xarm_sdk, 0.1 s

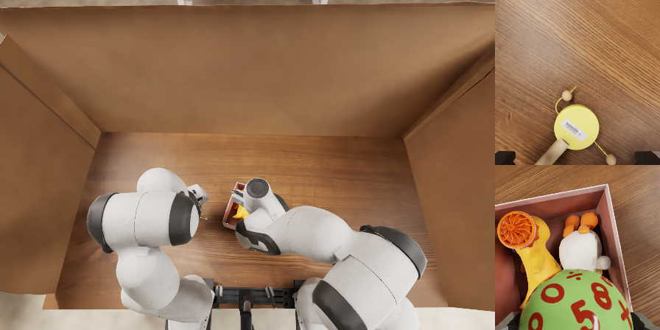R 304 -2 177, 1 0 -100, -48 -88 -1, 56. L 324 282 76, -8 -6 -99, 57 -82 0, 78. Camera 25 13 1223, 42 2 -91, 2 -100 -1
right.set_servo_cartesian([304.4, -1.7, 176.9, -179.5, -0.5, -28.4])
right.set_gripper_position(606)
left.set_servo_cartesian([323.5, 281.7, 75.9, 179.9, 5.9, 34.4])
left.set_gripper_position(850)

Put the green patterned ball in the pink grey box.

right.set_servo_cartesian([299.5, 29.9, 180.4, -179.8, -0.2, -28.6])
right.set_gripper_position(166)
left.set_servo_cartesian([323.5, 281.7, 75.8, 179.8, 5.8, 34.5])
left.set_gripper_position(845)
